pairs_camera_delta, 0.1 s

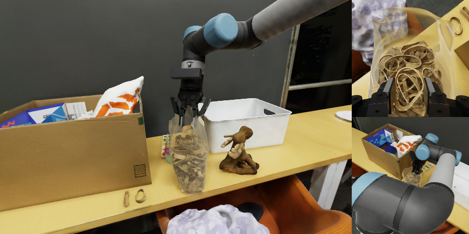R 40 18 563, -8 100 -1, -93 -7 37, 30. Camera 420, -4 -94 -34

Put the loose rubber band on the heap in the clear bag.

position x=-1 y=+3 z=+0 rotation rx=-0.1 ry=+0.0 rz=-0.1 grip=-30
